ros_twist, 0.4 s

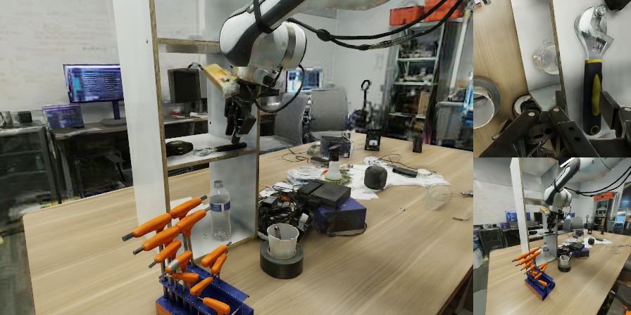R 734 -4 370, 35 6 -93, 93 -16 34, 42. Camera 90 445 543, 78 -56 -29, -59 -81 0

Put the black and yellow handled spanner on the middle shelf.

twist: {linear: {x: -0.080, y: -0.001, z: 0.005}, angular: {x: 0.00, y: 0.00, z: 0.00}}
gripper: {position: 0.042}
